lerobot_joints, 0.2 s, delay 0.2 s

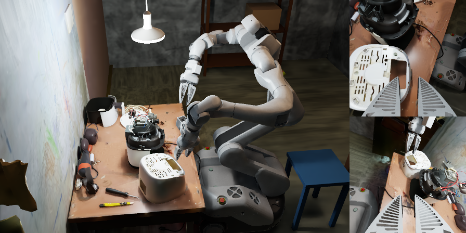R joints -46 -67 -10 -160 23 -51 41, 350 6 250, 31 67 -67, 91 0 42, 30. L joints 75 82 -26 -112 -17 40 -76, 411 370 173, 15 -31 -94, -92 -39 -2, 46. Camera 583 1626 1269, -9 -82 -56, -99 11 0
{"right_j1.pos": -46.1, "right_j2.pos": -67.4, "right_j3.pos": -9.8, "right_j4.pos": -160.5, "right_j5.pos": 23.4, "right_j6.pos": -50.7, "right_j7.pos": 41.4, "right_grip.pos": 25, "left_j1.pos": 75.0, "left_j2.pos": 82.2, "left_j3.pos": -26.3, "left_j4.pos": -112.5, "left_j5.pos": -17.0, "left_j6.pos": 40.3, "left_j7.pos": -76.2, "left_grip.pos": 39}

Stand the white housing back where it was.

{"right_j1.pos": -46.1, "right_j2.pos": -67.4, "right_j3.pos": -9.8, "right_j4.pos": -160.5, "right_j5.pos": 23.4, "right_j6.pos": -50.7, "right_j7.pos": 41.4, "right_grip.pos": 27, "left_j1.pos": 75.5, "left_j2.pos": 82.1, "left_j3.pos": -27.7, "left_j4.pos": -112.8, "left_j5.pos": -16.4, "left_j6.pos": 41.2, "left_j7.pos": -77.5, "left_grip.pos": 40}
